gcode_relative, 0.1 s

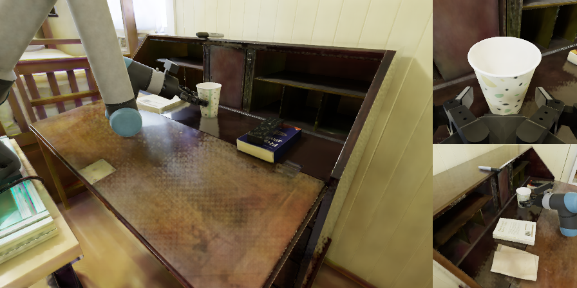R 597 -107 60, 82 -38 -43, -42 -91 0, 85. Camera 70 -665 294, 65 59 -47, 68 -73 2

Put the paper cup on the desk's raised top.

G91 G1 X4.5 Y-2.0 Z-2.3
